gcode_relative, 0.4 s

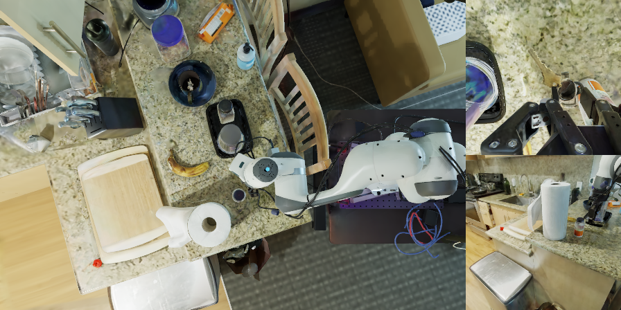R 560 42 94, 11 1 -99, -22 98 -1, 32. Camera 620 136 1557, 0 -12 -99, -100 -1 1

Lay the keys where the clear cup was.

G91 G1 X-43.1 Y19.8 Z-5.0 A-0.1 B-0.1 C5.5 S0.6
